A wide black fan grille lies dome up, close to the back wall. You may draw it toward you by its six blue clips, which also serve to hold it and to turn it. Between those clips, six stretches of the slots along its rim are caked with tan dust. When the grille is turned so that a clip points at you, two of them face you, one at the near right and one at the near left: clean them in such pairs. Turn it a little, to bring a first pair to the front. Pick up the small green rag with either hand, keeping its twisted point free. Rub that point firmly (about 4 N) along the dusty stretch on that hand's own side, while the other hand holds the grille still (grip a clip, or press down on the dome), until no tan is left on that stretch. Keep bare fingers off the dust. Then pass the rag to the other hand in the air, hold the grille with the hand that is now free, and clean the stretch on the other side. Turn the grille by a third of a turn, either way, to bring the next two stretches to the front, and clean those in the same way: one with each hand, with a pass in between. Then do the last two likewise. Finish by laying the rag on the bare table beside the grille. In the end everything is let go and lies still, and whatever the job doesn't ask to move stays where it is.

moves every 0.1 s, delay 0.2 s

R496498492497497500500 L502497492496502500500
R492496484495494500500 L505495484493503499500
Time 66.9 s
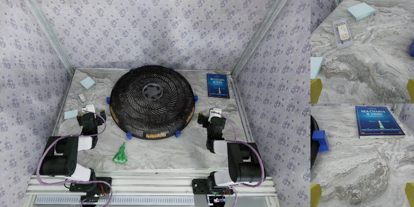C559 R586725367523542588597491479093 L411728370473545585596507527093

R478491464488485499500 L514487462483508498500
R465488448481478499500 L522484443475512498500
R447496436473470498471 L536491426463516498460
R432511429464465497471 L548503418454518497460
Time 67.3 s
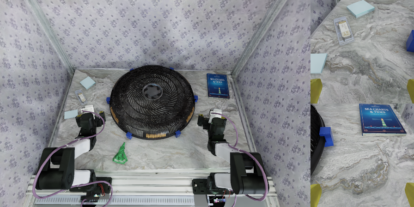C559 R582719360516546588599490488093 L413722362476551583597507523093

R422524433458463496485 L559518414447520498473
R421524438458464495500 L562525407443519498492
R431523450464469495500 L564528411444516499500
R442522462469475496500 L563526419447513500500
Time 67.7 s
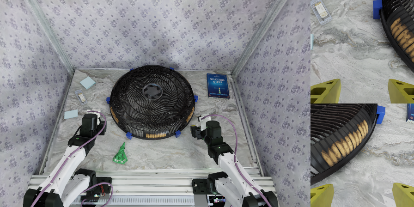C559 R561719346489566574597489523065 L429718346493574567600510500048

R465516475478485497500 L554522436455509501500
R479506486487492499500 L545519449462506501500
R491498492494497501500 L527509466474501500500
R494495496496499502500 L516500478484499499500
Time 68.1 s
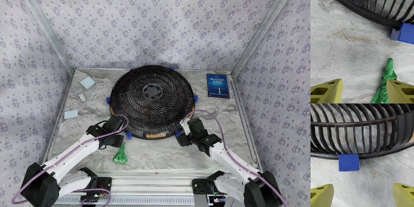C559 R543726335477586546586496551065 L454727324502598520596503473046

R495495498497499502500 L505497485491498500500
R495494499 L501496488494498501500
R495494499 L500496490495499501500
R496494500 L500496492495499501500
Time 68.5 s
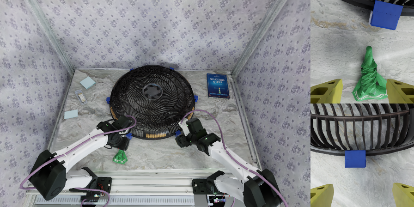C559 R542726335476587544585497552065 L458728321503599511596500473046

R497496500 L499496492495499501500
R498498499 L499496492495499501500
L499497493496499501500
L499499495497500501500
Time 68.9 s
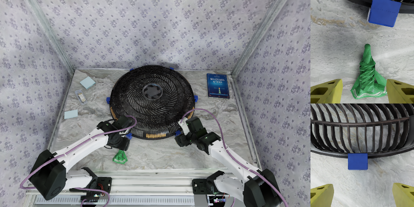C559 R541725335475587543585499553065 L458727320504600509597499474046

L499500496
hold
hold
hold
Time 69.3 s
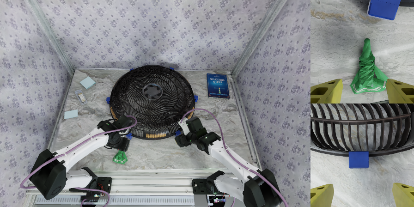C559 R541725334475587542585499553065 L458727319503600506597499474046

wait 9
R497502503 L502507501
R493505505 L504515500
R490510510 L505525500
R488513514 L503534499500499501500
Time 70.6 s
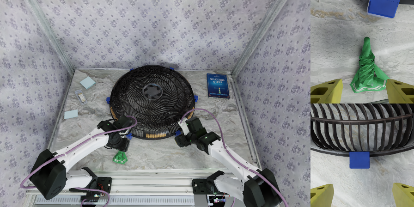C559 R541726334475588541585499553065 L458727318503600505596499474046

R490513517504502501500 L500537499
R491512518505502501500 L500536502
R494508515505502501500 L501527503502498499500
R498505511504502501500 L501520503502498499500
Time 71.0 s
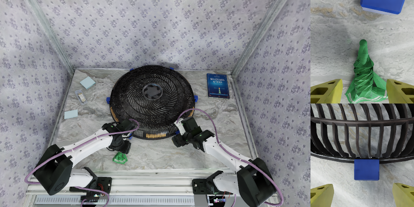C559 R537731337475589539584501554065 L459736317501600503596500473046

R501502508504502500500 L500512503502499499500
R502502505503502500500 L499510501
R503503504503502499500 L497510498
R503503503 L496510497
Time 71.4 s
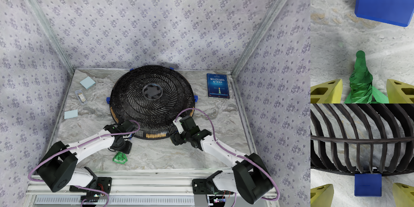C559 R536732339473588540584501554065 L460739319503600506596499474046

R504504502 L495510496
R504504501 L495510496
R504505499 L496507497
R504506497 L498504499
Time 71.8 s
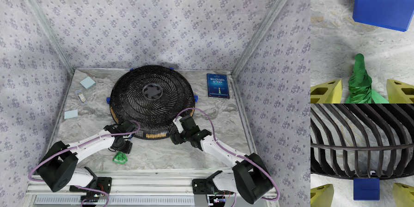C559 R536731340473587543585500553065 L460740319503600506596499474046

R503505497
R502503498
hold
hold
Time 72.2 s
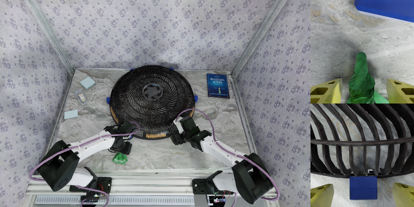C559 R537733339475587543585499552065 L459741318502600505597499474046

hold
R500500499499500500460 L499500500500499500460
R500500499499500501460 L499500500500499500460
R500500499499500501460 L499500500500500500475
R500500499499500500474 L499499500500500500481
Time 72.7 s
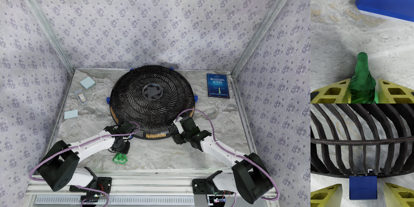C559 R537733339475587543585499552027 L459741318502600505597499474020

R499500499499500501474 L499499500500500500480
R500500500499500500474 L499499500500500500480
R500500499
R500497500 L500493499
R500494500 L499487498
R501494498500493500490 L495471495502502499490
R502494497500487500490 L490456492503504498490
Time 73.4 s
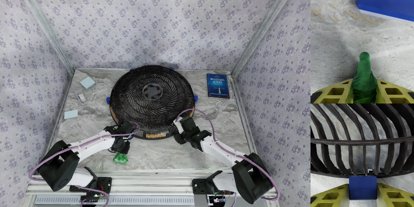C559 R537733339475587543585499552027 L459741318502600505597499474020

R509494498500476500490 L479450491508512496490
R516494499501467500490 L470452492512520494490
R521493502503461500490 L462463497515528494490
R520492504504457500490 L459477498516535495490
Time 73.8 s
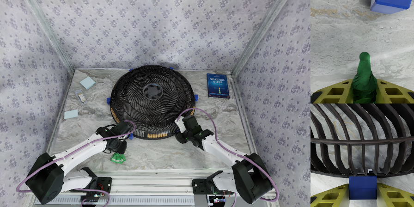C559 R541733341472587541582499558027 L455728318510598516595495469020

R518492509505456500490 L471494498511534497490
R516492512506455500490 L486502499508532497490
R512492512506456500490 L502511498505526497490
R509491511506457500490 L508516500504519497490
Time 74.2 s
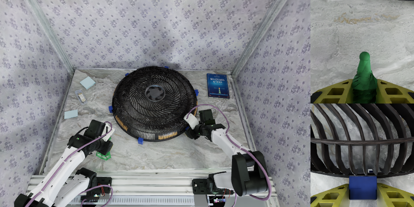C559 R554733347465587534569499573027 L440723319517594528586499450020

R502492506506462501490 L510512503504512497490
R497492502506467501490 L510504507505508496490
R492492496507472502490 L509497510506505496490
R490492495507476502490 L509496508505504496490
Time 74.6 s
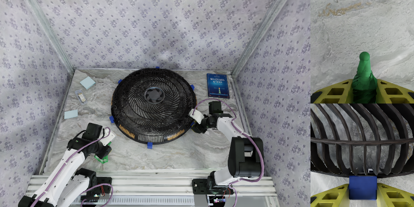C559 R560733353460587527554499584027 L440729316520595524580499440020

R494499496503489502490 L508496507504504496490
R500506499500502501490 L508496505503504496490
R499505499 L507496505503504496490
R499505498 L507496505503503496490
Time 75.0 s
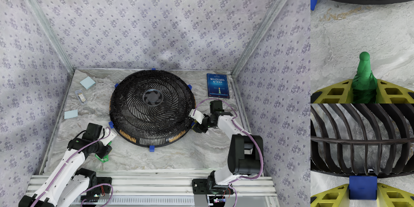C559 R560733353458587525549499587027 L441729317521594526579499438020

R499505498 L506497504502502497490
R499504498 L504498503
R499504498 L502499502
R499505498 L501499501
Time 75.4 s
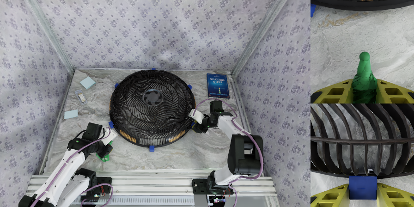C559 R560733353458587525549499587027 L442728318524593527577498437020

R499504498
R499504498
R499504498
R501507495498501500490 L501500505497500503490
R502510492496501498490 L502501511495501505490
R504512489494501497490 L506501523490502510490
R505514486492501496490 L509498535488503514490
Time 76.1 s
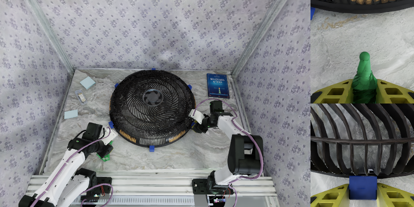C559 R560733353458587525549499587027 L443729318524594525577497436020

R505514486492501496490 L510495539492502514490
R505514486492501496490 L508495532495500512490
R504514485492500497490 L506493522499498508490
R503514485492500497490 L507493519501498506490
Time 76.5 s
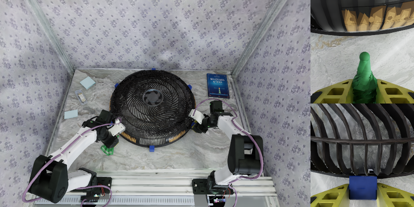C559 R560733353458587525549499587027 L448731327517598509573494432020

R502514484492499497490 L505494516502498504490
R502514484492498497490 L507493519505498502490
R502514483492498497490 L510492523508498499490
R502514483492498497490 L513491527511499497490
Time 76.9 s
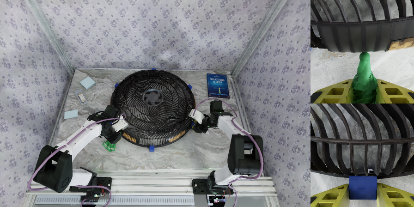C559 R560733353458587525550499587027 L449730331512599506573495432020

R502514484492498497490 L518491525511498496490
R502514483492498497490 L522491522511497495490
R502514484492498497490 L530490516510495494490
R502514484492498497490 L537490511509494493490
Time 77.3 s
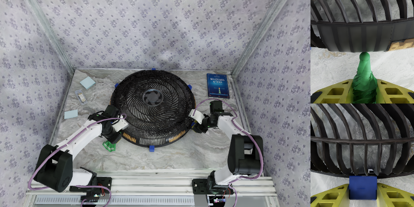C559 R560733353458587525550499587027 L450730331511599506575496434020

R502514484492498497490 L544490506509492491490
R502514484492498497490 L549490504509491488490
R502514484492498497490 L551489506510489487490
R502514484492498497490 L554489506510489485490
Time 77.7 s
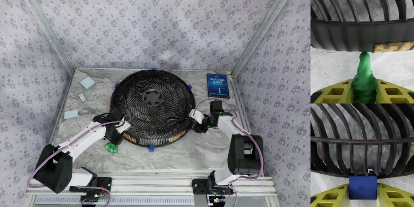C559 R560733353458587525550499587027 L453730328505600507579500439020

R502514483492498497490 L557489505510489484490
R502514483492498497490 L554489509510487485490
R502514483492498497490 L554489510510486486490
R502514483492498497490 L555489511510486486490
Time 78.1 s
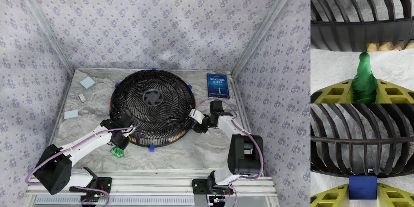C559 R560733353458587525550499587027 L462730322505600509586500448020

R502514483492498497490 L552489513510484488490
R502514483492498497490 L551488515510484488490
R502514483492498497490 L550487517510485489490
R502514483492498497490 L545487518510485490490
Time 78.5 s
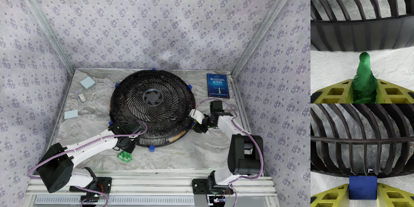C559 R560733353458587525550499587027 L470731318506599509590498456020

R502514483492498497490 L538487521511488491490
R502514483492498497490 L536487522511492490490
R503514485493499497490 L528489516509495492490
R504514486493500497490 L516491509507496495490
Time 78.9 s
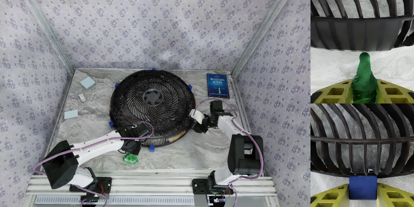C559 R560733353458587525550499587027 L475731315504599509594499467020

R504513487493500497490 L506491503505498498490
R504513488493501496490 L495491496504499500490
R502502494497500498490 L484482497507502499490
R499492501501500500490 L474473498510504499490
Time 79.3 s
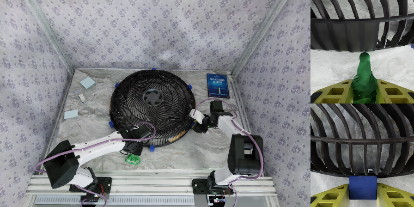C559 R560733353458587525550499587027 L478730315506599510595497468020

R498492501501500501538 L465465501513508498490
R499492500501500500538 L458462504515510500490
R501490498500499500530 L456471503513509504490
R503487497 L460480501511508507490
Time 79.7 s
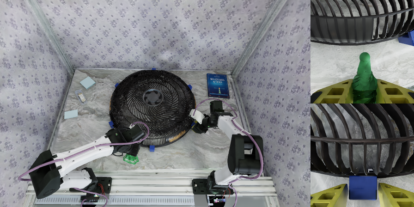C559 R560733353458587525550499587048 L475721315518596519592490463020

R511478493 L470493499506506509490
R518469489 L477500499503503510490
R519467490 L482503499502501509490
R513470491503498501500 L483503499502500508490
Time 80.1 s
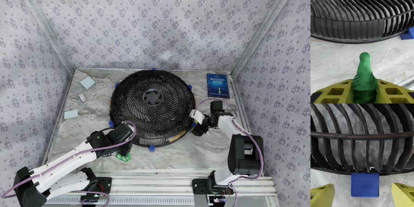C559 R563732351459588524551500586063 L468713315523593527589491455020

R503479492502496501500 L484503500502499508490
R499484493501496502500 L484502500502499507490
R498485496501497502500 L487501500502499506490
R498485497502497502500 L491501500501499504490
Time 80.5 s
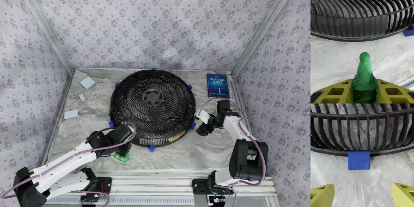C559 R567728350460588525551499586063 L466714315520594527589495454020

R499485499502497502500 L495500501
R499484499503497502500 L498500501
R498486500503498502500
R498490499
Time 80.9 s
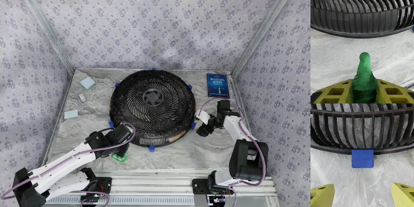C559 R567727349460588524551499586063 L463714315516594529589499454020

R498496499
hold
hold
hold
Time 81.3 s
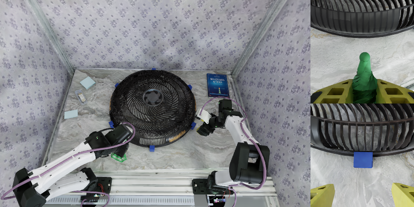C559 R566724349458587526549498587063 L463714315516595529589499455020

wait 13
R496495495499504502500 L506497503498498497490
R493488490498507504500 L511496505494496494490
R481471477495517510500 L526490512486492487490
R469456465493525515500 L538485516479488480490
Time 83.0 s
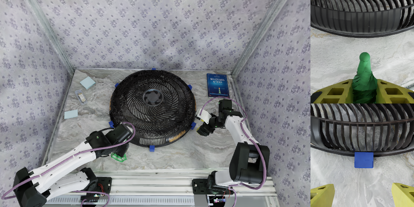C559 R566723349458587526550498587063 L463714316515595527590498455020

R455448453489534521500 L550481519472484474490
R445450447485538525500 L556480517467482471490
R442457450480542528500 L560478515463481469490
R444462457478545528500 L560477513461481468490
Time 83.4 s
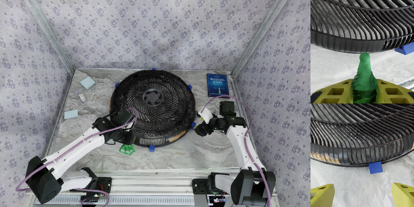C559 R558706342454580539568503573063 L473710324528595513593477471020

R448468469477549527509 L557476509461481469490
R451468480478553525509 L554475507462482470490
R451462494482557525505 L544478503469486475490
R449454506487560526500 L535480503476490479490
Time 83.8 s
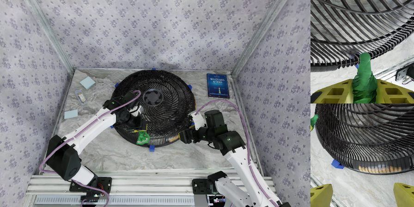C559 R536693327446574540581534548070 L490705333553584491585447502020

R454456518490559525500 L524484500485494485490
R459462525493557524500 L516486499491497490490
R473478527496547519500 L511490499494498493490
R483490524500535514500 L509492499496499494490
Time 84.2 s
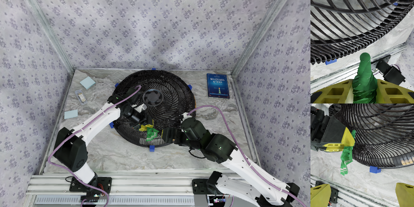C559 R518682321450573547584554506072 L498702335567572481574437524020

R486503519503524510500 L508494499497500495490
R479513517505516507500 L507495499497500496490
R471526514506510505482 L505496500498500497490
R469538513506507503482 L504497500
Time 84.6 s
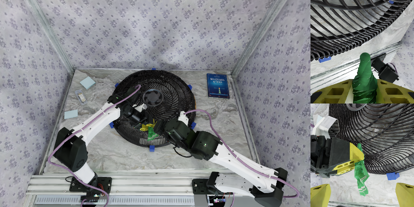C559 R510682325458572556576561478072 L500700334569570480572436526020

R472536512506506502491 L502498500
R475528511506506503500
R482513510507506504500
R489506509507505504500
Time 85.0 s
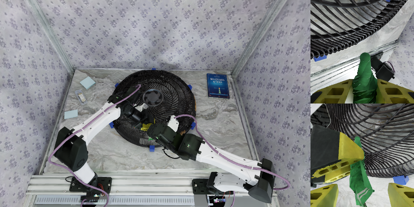C559 R502694327460572556576561475055 L501699334571568479571435528020

R495503507506505503500
R499504506506505501500
R501505505505504500500
R501506504505504499500
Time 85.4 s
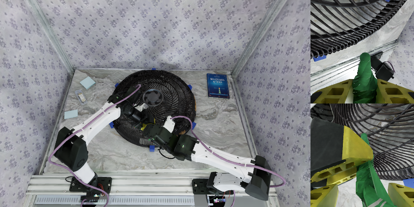C559 R498695328458570558573564476055 L501699334571568479570435528020

R501506504504504499500
R501504504504503499500
R501502504503503500500
R501501503
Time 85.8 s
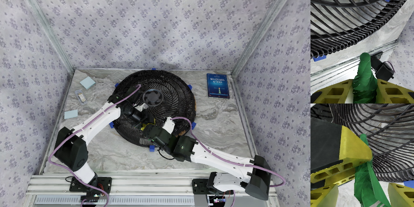C559 R498696328459569560572565476055 L501699334571568479570435528020

hold
hold
hold
hold
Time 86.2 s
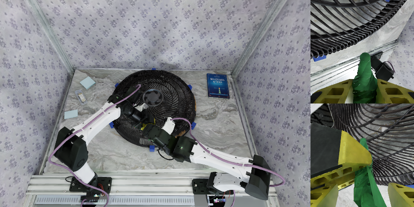C559 R498696329460567563572565476055 L501699335571568479570435528020

R500501499499500499460
R500501499499500499460
R501500499500500499466
R500499499500499500482
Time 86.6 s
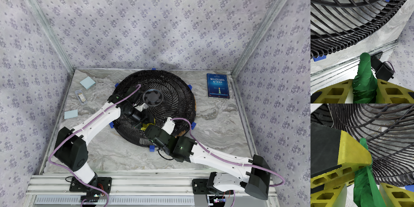C559 R498696329461567563572565475027 L501699335571568479570435528020

R500499499500499500483
R500499499500499500483
R500499499500499500483
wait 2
L500501500500500500522
L500501500500500500522
L500501500500500500518
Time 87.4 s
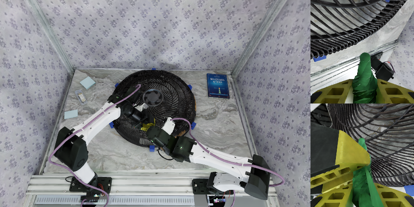C559 R498697329461567563572565475019 L501699335571568479570435528023

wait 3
L496497501
L492493502
L482483504
L473474506
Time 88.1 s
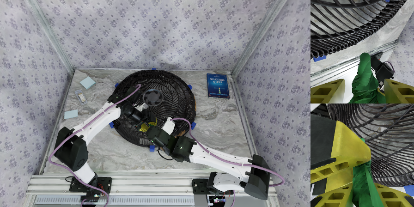C559 R498697329461567563572565475019 L501699335571568480570434528041

L467474501501503501500
L465478492501506501500
R505499494499497498490 L459497477507514504523
R510498489499494495490 L453510468514519506523
